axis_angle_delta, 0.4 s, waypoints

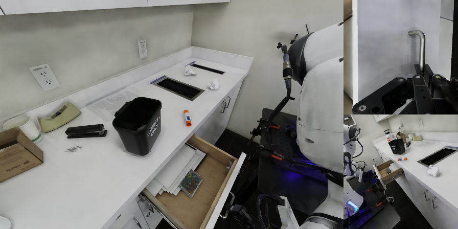R 277 371 -128, 70 -41 -59, -60 11 -79, 9. Camera 394 622 487, 35 -68 -65, -89 -46 0

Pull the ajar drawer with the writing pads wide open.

position: -2.1 0.4 0.1; rotation: 0.74 0.20 -0.64 1.2; gripper: 0.0
